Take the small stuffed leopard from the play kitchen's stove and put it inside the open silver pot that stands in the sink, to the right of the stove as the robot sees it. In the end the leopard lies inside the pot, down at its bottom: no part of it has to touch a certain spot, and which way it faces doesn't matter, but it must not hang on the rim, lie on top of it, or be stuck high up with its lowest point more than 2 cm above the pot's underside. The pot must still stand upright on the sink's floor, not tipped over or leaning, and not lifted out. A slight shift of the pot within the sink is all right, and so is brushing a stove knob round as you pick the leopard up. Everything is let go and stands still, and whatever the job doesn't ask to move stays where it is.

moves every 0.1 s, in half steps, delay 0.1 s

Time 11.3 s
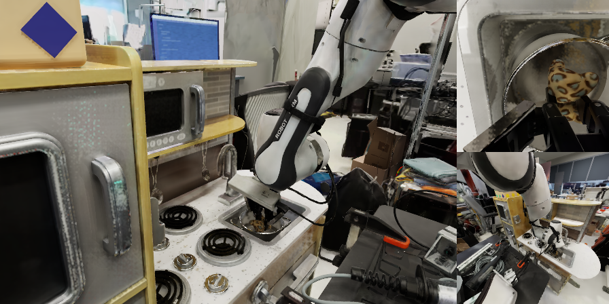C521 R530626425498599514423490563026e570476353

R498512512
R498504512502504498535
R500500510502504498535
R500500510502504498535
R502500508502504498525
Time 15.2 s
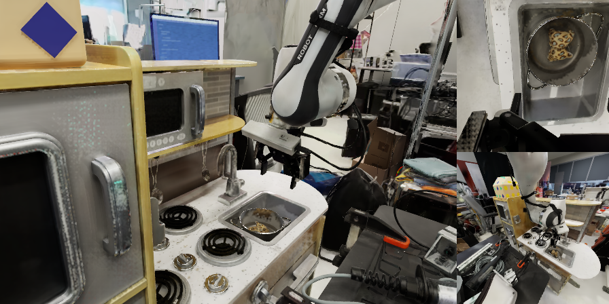C521 R537588421499599515424490564089e576442343

R502498500
hold
R500502502
R498504502
R496504502
R496504502
R496504502
R496504502
R496504502
R496504502
R496504502
R496504502
R496504502
R496504502
R496502502
R496502504
R498502504
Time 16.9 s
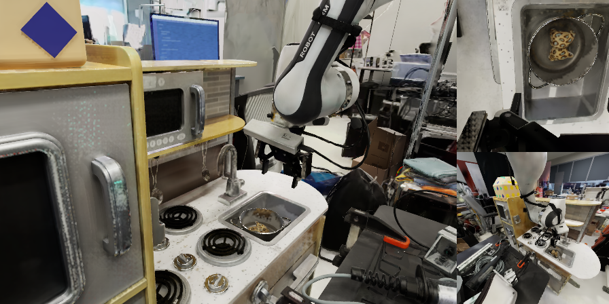C521 R537588420499599515423489563089e576441343

hold
hold
hold
hold
hold
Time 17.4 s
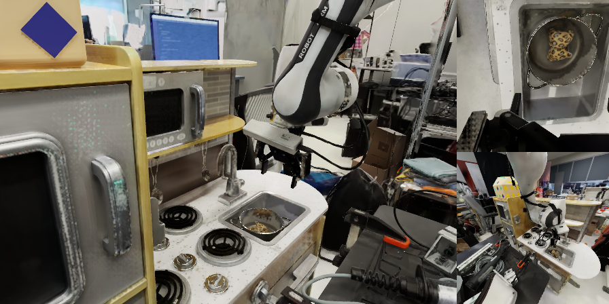C521 R537588421499599515423489563089e576441343

done
